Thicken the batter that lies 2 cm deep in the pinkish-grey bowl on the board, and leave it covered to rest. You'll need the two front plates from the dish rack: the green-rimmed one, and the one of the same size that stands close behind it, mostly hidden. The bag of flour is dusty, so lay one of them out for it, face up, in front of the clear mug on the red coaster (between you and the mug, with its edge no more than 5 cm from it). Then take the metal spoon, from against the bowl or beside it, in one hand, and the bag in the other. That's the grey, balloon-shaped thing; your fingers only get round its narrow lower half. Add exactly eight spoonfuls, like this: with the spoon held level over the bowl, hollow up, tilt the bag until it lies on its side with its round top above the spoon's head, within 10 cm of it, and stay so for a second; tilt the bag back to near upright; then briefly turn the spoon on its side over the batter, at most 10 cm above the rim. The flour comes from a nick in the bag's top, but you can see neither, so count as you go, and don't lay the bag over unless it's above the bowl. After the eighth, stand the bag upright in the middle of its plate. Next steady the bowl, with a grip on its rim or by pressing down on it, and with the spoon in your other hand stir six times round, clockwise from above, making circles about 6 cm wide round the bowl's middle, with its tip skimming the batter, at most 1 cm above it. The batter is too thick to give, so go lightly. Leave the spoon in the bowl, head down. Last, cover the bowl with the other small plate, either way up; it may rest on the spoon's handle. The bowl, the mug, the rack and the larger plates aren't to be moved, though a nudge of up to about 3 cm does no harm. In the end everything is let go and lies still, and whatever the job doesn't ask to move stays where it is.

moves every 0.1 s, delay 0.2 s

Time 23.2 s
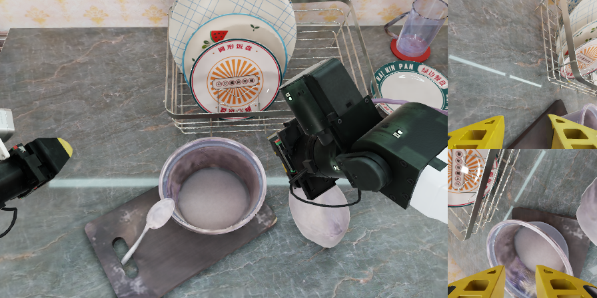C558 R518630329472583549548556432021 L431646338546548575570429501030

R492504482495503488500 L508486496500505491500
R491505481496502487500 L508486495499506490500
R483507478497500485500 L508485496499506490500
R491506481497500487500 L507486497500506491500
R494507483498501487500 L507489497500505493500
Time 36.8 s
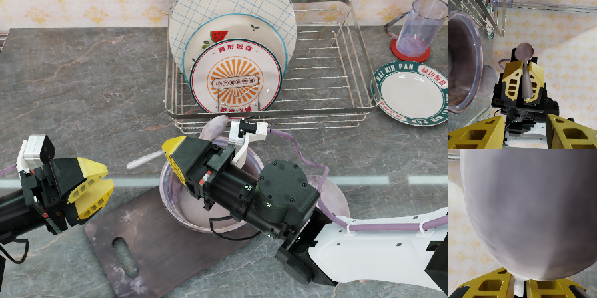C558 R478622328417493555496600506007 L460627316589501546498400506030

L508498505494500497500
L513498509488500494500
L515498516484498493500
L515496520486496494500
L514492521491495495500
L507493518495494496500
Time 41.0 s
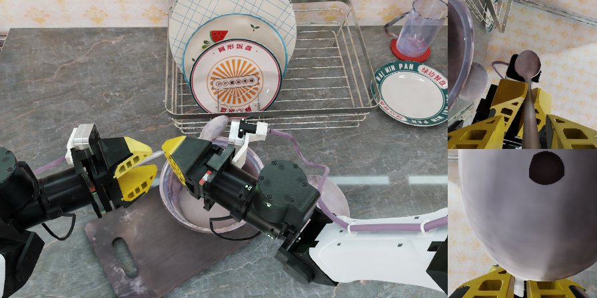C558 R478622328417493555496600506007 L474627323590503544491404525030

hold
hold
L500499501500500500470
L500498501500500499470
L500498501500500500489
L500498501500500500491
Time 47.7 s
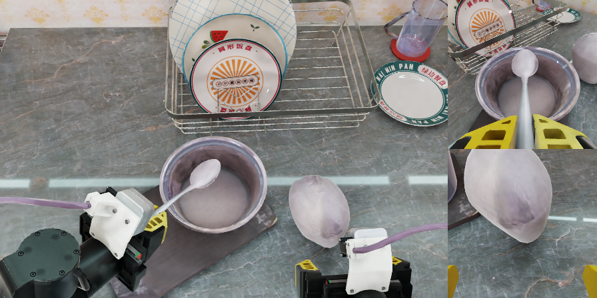C558 R542653295494564577600501508093 L475633308558535573578502437009

R498510507504501501500
R496518513508502502500
R492521520512503504500
R488520525514504506500
R485516529516504509500
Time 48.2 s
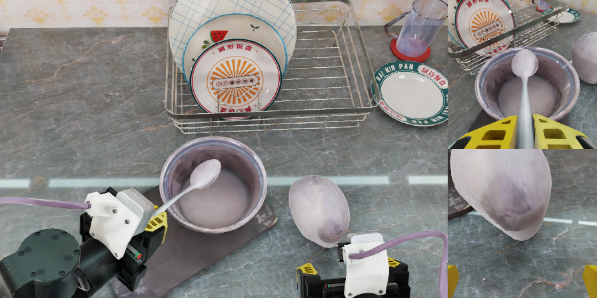C558 R543659296496562578600495508093 L475633308558535573578502437009

R481508531516503511500
R480502532515502513500
R479495532514501514500
R480492530513500513500
R482489524511500512500
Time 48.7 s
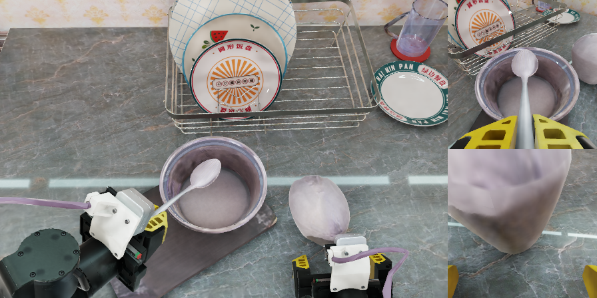C558 R544672304502553585599489504093 L475633308559535573578502437009

R483488522509499512500
R484488520508499511500
R487491518506499509500
R487492513504498509500
R488493512503498509500
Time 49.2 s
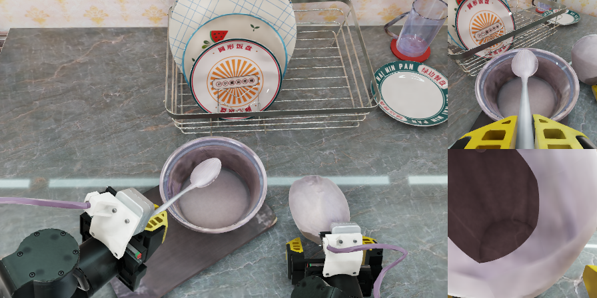C558 R543672311501545589600493502093 L475633309559534573578502437009

R489495512502498508500
R490498513502498507500
R489497513502498507500
R488495510502497508500
R487493508502497509500
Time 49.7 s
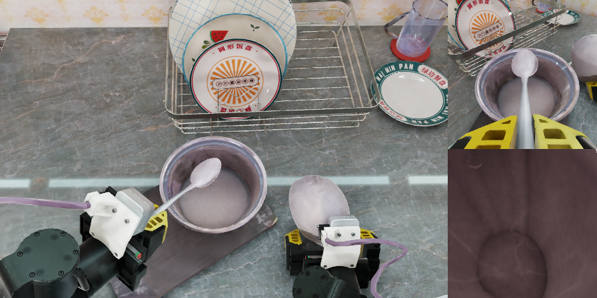C558 R543672314502543590600493501093 L475633309559534573578502437009

R488494506501497508500
R489495505501498507500
R490496505501498507500
R490496505501498507500
R491496505501498506500
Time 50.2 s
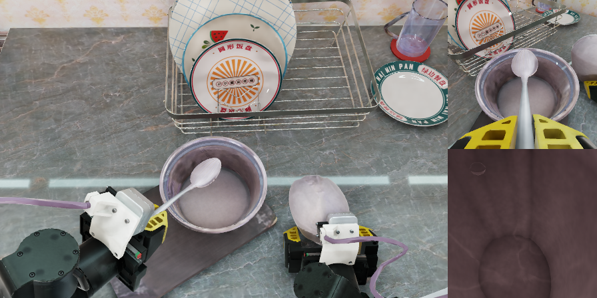C558 R542672315501542591600494502093 L475633309559534573578502437009

R493497503500499505500
R495497502500499503500
R497498502
R498498502
R498497502
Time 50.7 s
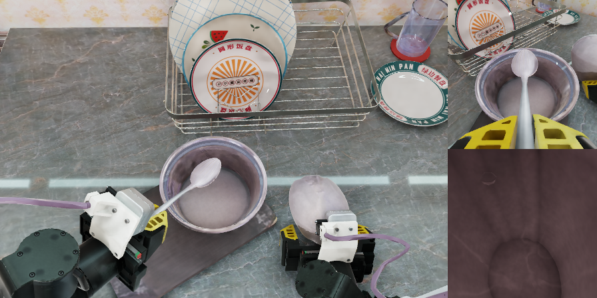C558 R540671316497543590600499504093 L475633309559534573578502437009

R498497501
R498497501
R499498501
hold
hold
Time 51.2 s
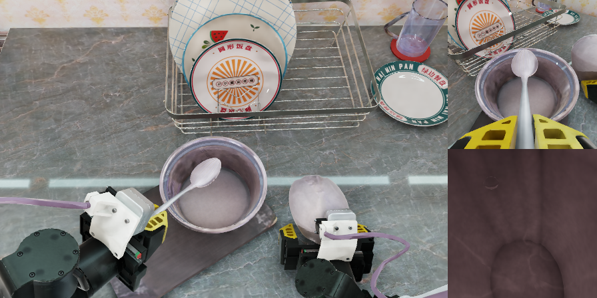C558 R539671316496542591600500504093 L475633309559534573578502437009

hold
R500499500501500500460
R500499500501500500460
R500499500500500500460
R500499500500500500460
R500499500500500500460
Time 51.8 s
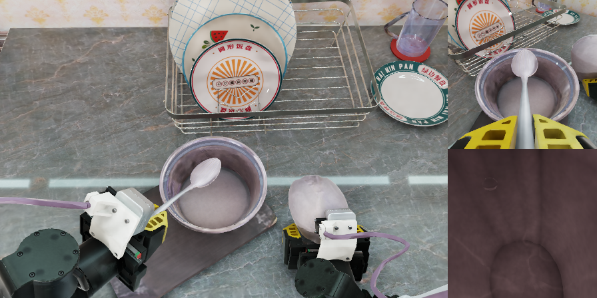C558 R539671317497542591600500504080 L475633309559534573578502437009

R500493501
R499487502
R498476505
R497465509502502501490
R495457512503502502490
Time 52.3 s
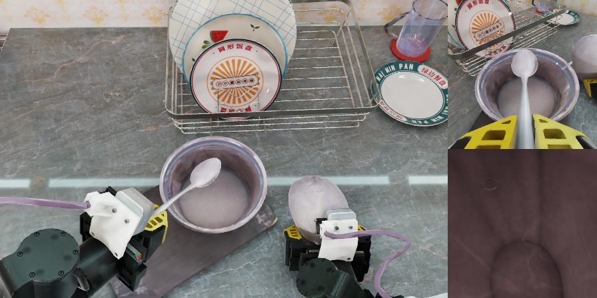C558 R540670316496544590600499505080 L475633309559534573578502437009

R496456512503502500490
R499471509
R501485506501501497490
R501494504
R499492504
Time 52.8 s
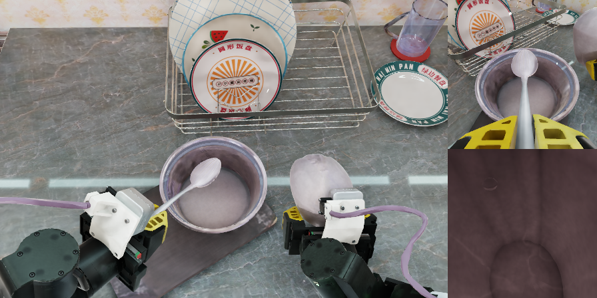C558 R538658318495543590600501505080 L475633309559534573578502437009

R497488506503502502490
R497487506504502503490
R496487507504502504490
R497487506504502504490
R498489505504502503490
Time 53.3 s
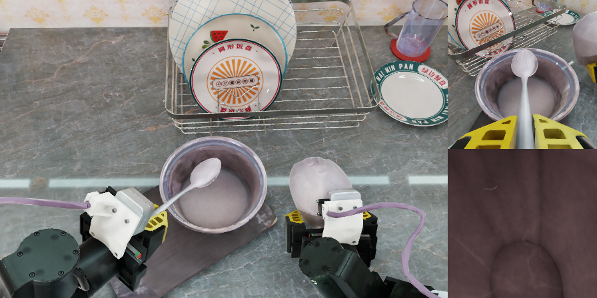C558 R539659318496546589600497505080 L475633309559534573578502437009

R498491504504502503490
R500493503503501502490
R500494502503501502490
R500496501
R501497501
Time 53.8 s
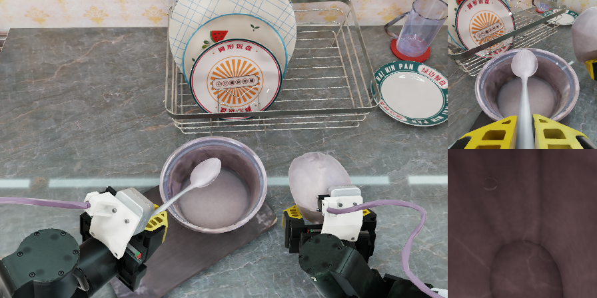C558 R538657319496544590600499505080 L475633309559534573578502437009

hold
hold
R501502499
R501502499
R501503499
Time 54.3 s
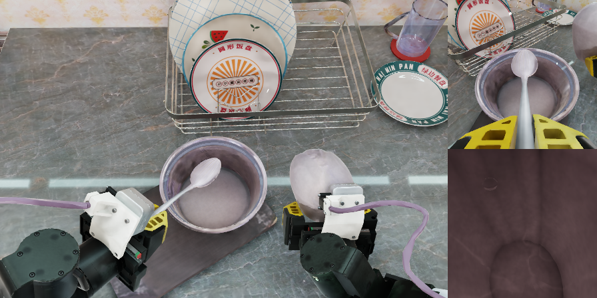C558 R538655320496542591600501504080 L475633309559534573578502437009

R501503499
R501503499
R501503499
R501503499
R500492498500497499490
R500481497501494498490
R497468498502490498490
R492464499501486497490 L500500500499501500491
R487467500499483494490
R477468505498481494490 L500499500
R471469510498479494490
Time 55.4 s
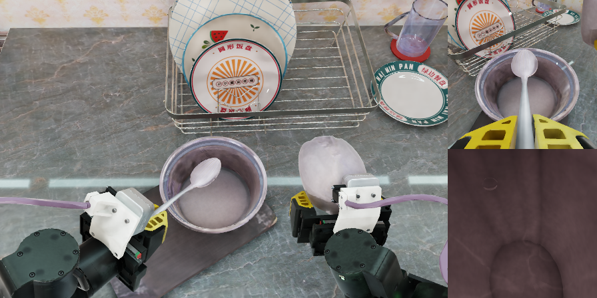C558 R539644320491535593600502509080 L475633309559534573578502437009

R468471512499479495490
R463473515499479496490 L500499499
R458477518499479496490
R455479520499479497490 L499498500
R454479522500480498490 L499497500499500500491
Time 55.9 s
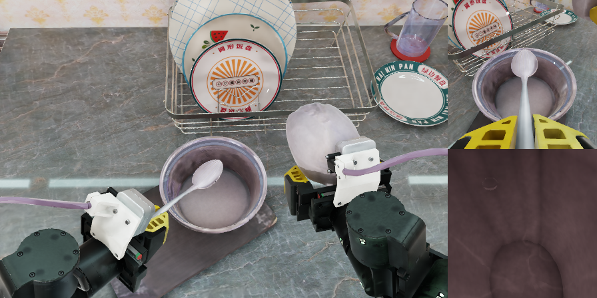C558 R534630326480533592597497523080 L476633308560535572577502436009

R453477524501480501490 L499496500
R453475525502481502490 L500494500
R460477518503484504490 L501493500
R463477515504485505490 L501493500
R465477514504486506490 L500495500
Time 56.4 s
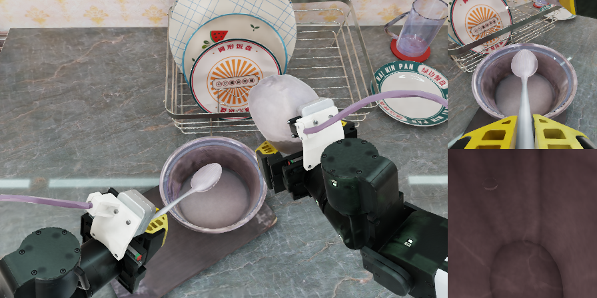C558 R523627335470537588593490536080 L475634308559537572577502436009

R466477515504488506490 L500497500
R468476514504489507490
R470477511504489507490
R473478510504489507490
R474479509504490507490
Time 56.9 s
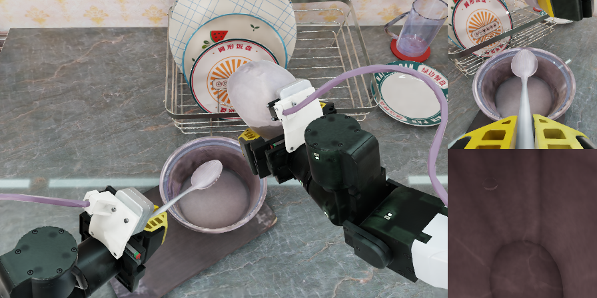C558 R517625340465537586590489542080 L475632308560535572577501436009

R475480509504490507490
R474479509504490507490
R475479509504490507490
R476479507504491507490
R479480504504492507490
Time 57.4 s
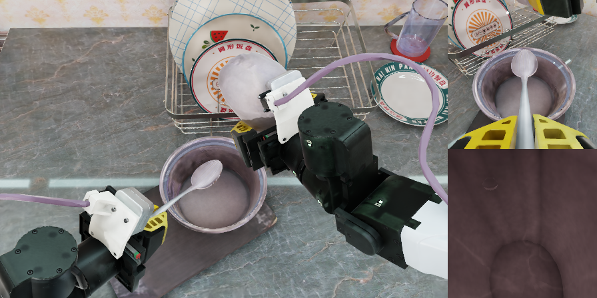C558 R514624343462537585589489545080 L475632308560535572577501436009

R480481503504492507490
R481481503503492507490
R481481502503492507490
R480481502503492507490
R483484502503493507490
R487490500502494505490
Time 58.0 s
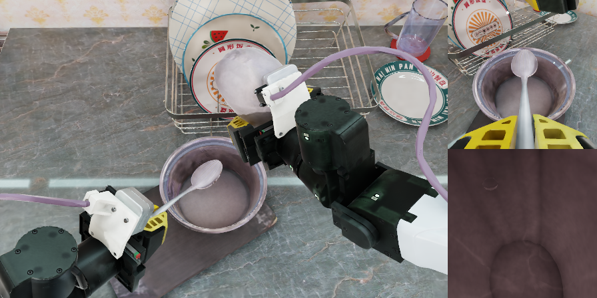C558 R512622344460536585588489546080 L475632308560535572577501436009

R492496499501496503490
R496499499
hold
hold
hold
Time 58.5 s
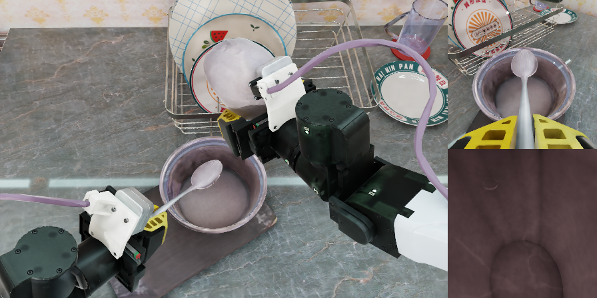C558 R508619344454531583586492551080 L475632308560535572577501436009

hold
R501500500510494480490
R501500500521487461490
R501501500530481445490
R501502500534479436490
R501502500536477432490
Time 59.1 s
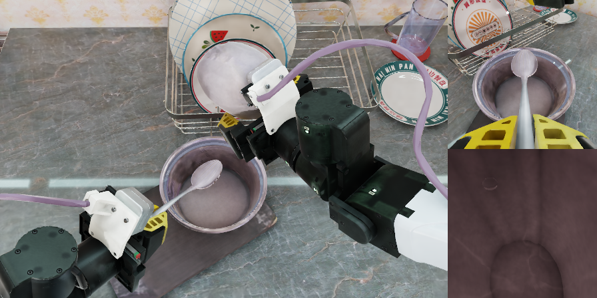C558 R508619344454531583578471555080 L475632308560535572577501436009

R501502500537477430490
R501502500538476429490
R501502499538476429490
R500502499527483449490
R501502499517490468490
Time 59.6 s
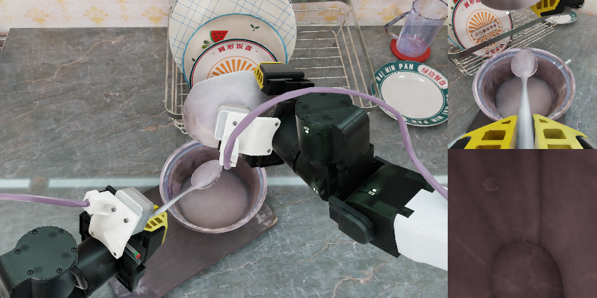C558 R510619345454532583511409540080 L475632308560535572577501436009

R501502499508495484490
R501502499504498492490
R501502499502499496490
R501502499
R501503499
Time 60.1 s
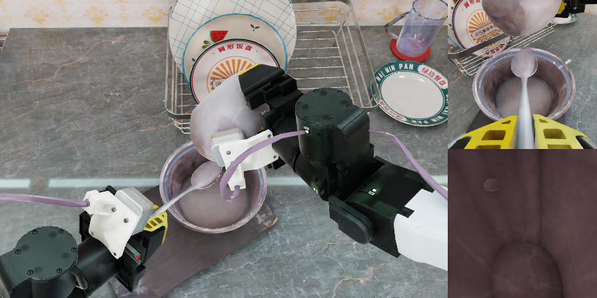C558 R510619345455531583474406521080 L475632308560535572577501436009

R501504499
R500504499
R500504499
R501504499
R501504499
R501504499
R500504499
R501504499
R501504499
R501504499
R501504499
R501503499
R501502500
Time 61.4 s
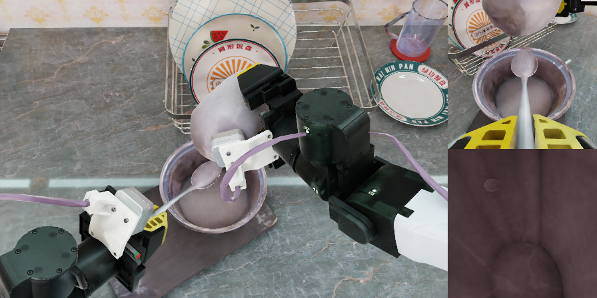C558 R510619345455531584473406520080 L475632308560535572577501436009

R500501500489507520490
R500500500478514539490
R500500500470519555490
R500500500465522563490
R500500500463523567490
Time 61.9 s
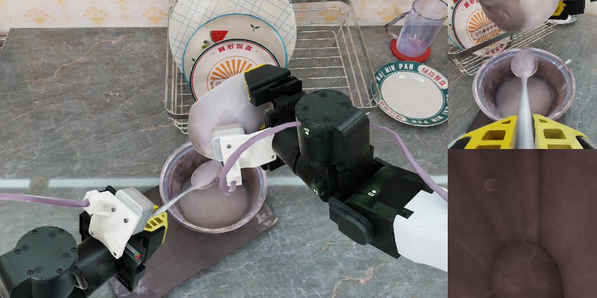C558 R510620345455532583494406532080 L475632308560535572577501436009

R500499500462524569490
R500499500462524569490
R500500500462524569490
R500499500472518550490 L500500500485492482491
R500499500483511531490 L500500500471484465491
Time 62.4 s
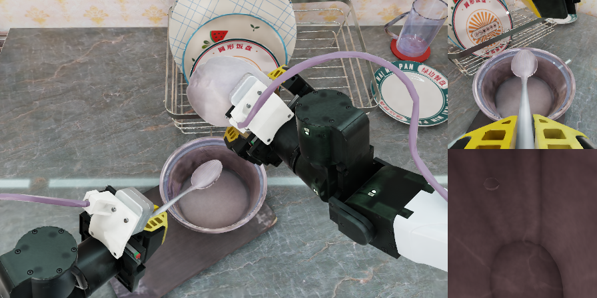C558 R509620344454531583569454556080 L475632308560535572577501436009

R500499500491505515490 L500500500459478451491
R501499501496503506490 L500500500453474444491
L500500500450473440491
L500501499449472439491
L500502499448471438491
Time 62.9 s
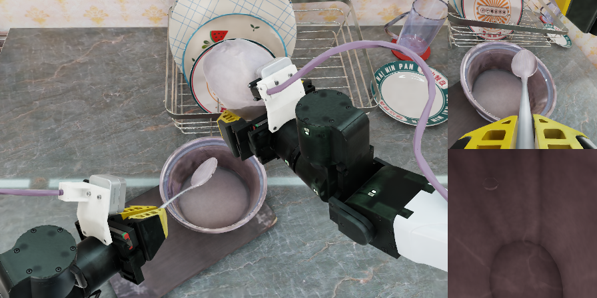C558 R508619344453531583586493551080 L475633308559535573576447463009

L500502499448471438491
L500502499462479455491
L500502499476487472491
L500503499487494486491
R500498501 L500503499493497493491
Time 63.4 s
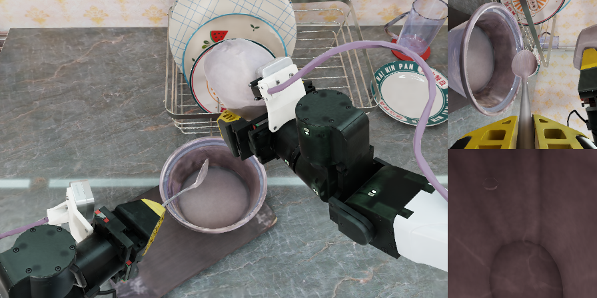C558 R508619344454531583586494551080 L476634306559535573525406524009

R500497501 L500503499496499497491
R500496501 L500502499
R500496501 L500503499513508517491
R500495501 L500502499528517535491
R500495501 L500502499541524550491
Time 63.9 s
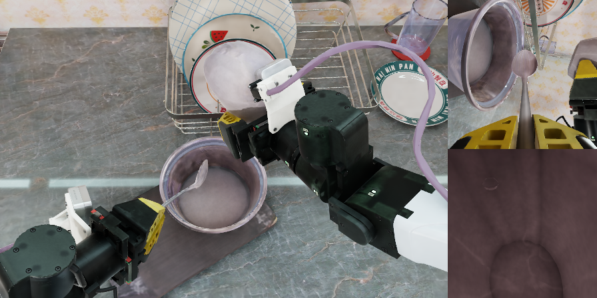C558 R509620344454533582586493551080 L477634306559535573516407532009

R500496501 L500502499547527558491
R500498501 L499502500551529562491
L499502500552530564491
L499502500553530565491
L499502500554531566491
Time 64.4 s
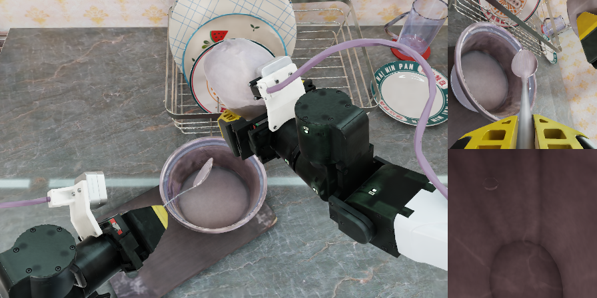C558 R509619344454532583586492550080 L476634307560535572566427480009

R500499500511493481490 L500501500540523548491
R500499500521486462490 L500501500525514531491
R500500500530480446490 L500501500514508517491
R499500500534477438490 L500501500508504510491
R499500499536476434490 L499501500505502506491
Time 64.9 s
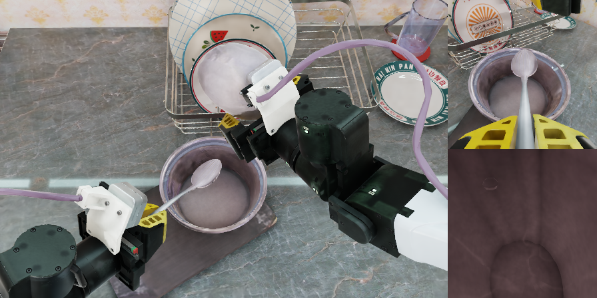C558 R509619344455532583578470554080 L475632308560535572578491438009

R498500499537475432490 L500501500503502504491
R498500499537475431490 L499501501502501503491
R499500499538475431490
R499500500527482450490
R499500500517489470490
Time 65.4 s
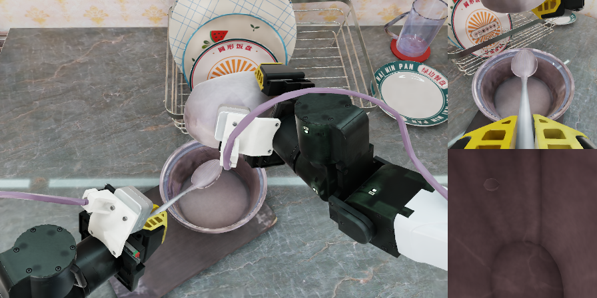C558 R510620345455532583509409540080 L475632308560535572577500436009

R499500499508494486490
R499500499504497494490
hold
hold
hold
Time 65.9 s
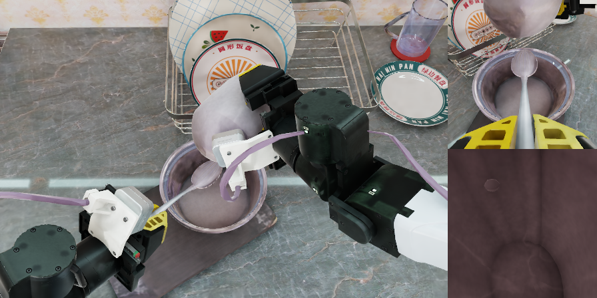C558 R511619345456532584473406522080 L475632308560535572576501435009

hold
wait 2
R499500500489507521490
R500500500478513541490
R500501500470519557490
R499501499465522565490
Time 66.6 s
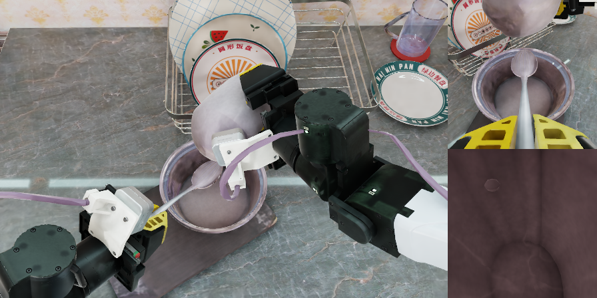C558 R511619345456532584480405526080 L476632308560535571576501435009

R498501498463523569490
R498501499462524571490
R499501499461524572490
R499500499461524572490
R499500499472517553490 L499500500486491483491
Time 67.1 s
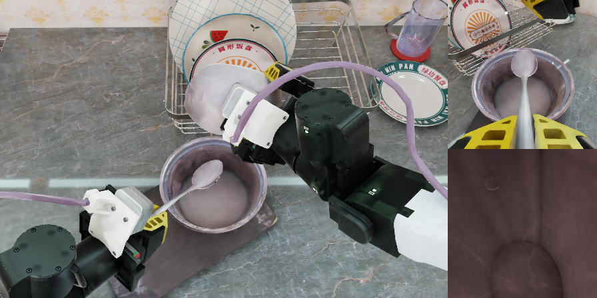C558 R509619345455532583555437554080 L476632308560536571576501435009

R498500499482510533490 L500500500471483465491
R499500499491505517490 L500500500460476452491
R498500499495502509490 L500500500454473445491
R499500499497500505490 L499500500452472441491
R499500499499500503490 L499499501450470439491
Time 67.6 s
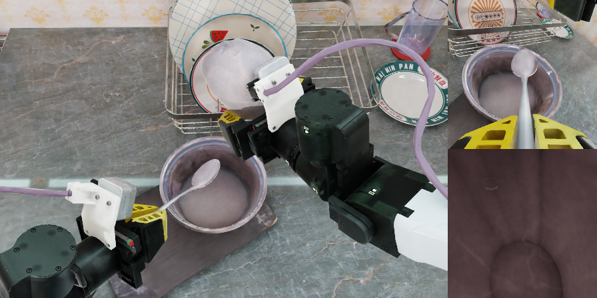C558 R509619344455532583585489551080 L475633308560535572579462452009

L499500500449470439491
L499500500449470438491
L499500500463478455491
L499500501478486473491
L499500500489493487491
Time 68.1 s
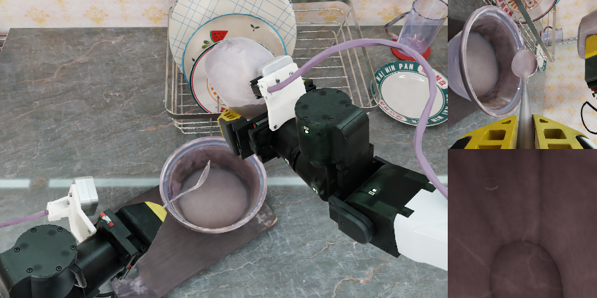C558 R509619344455532583586493550080 L476635306559535572534408517009

L499501500495497494491
L499500500498498497491
R500502499
R500502499 L499500500514508517491
R500502499 L499501500529516535491
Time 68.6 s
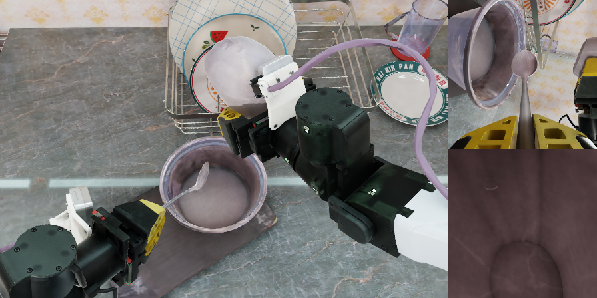C558 R509618345454531583586493550080 L477635305559536572515407533009

R501503499 L499500500542523550491
R501503500 L499500501548527558491
R501502500 L499500501551529562491
L499500500553530563491
L499500500554530564491
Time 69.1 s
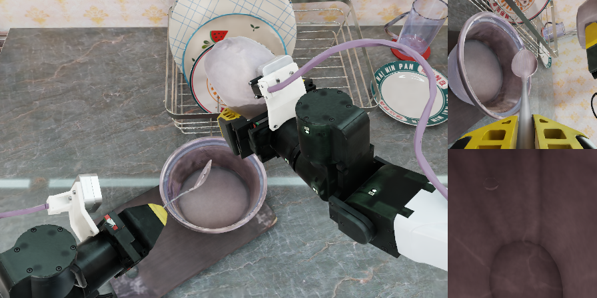C558 R509618344454531583586493550080 L476634306560535572556417494009

L500500501554530565491
R500502500510493480490 L500500501540522548491
R500501499521486460490 L499500501526514530491
R500501499529481445490 L499499501514507517491
R500501499533478437490 L500500501508504510491
